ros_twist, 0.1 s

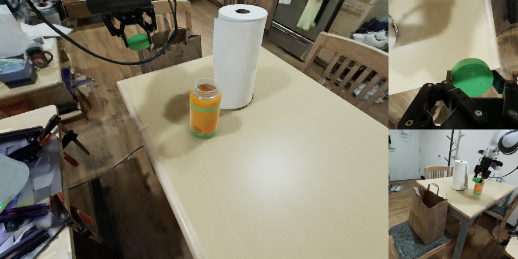R 486 157 205, 14 12 -98, -93 36 -9, 69. Camera 352 -438 487, 31 56 -77, 88 -48 1

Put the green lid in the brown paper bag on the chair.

twist: {linear: {x: 0.044, y: 0.134, z: 0.002}, angular: {x: -0.07, y: -0.01, z: 0.25}}
gripper: {position: 0.029}
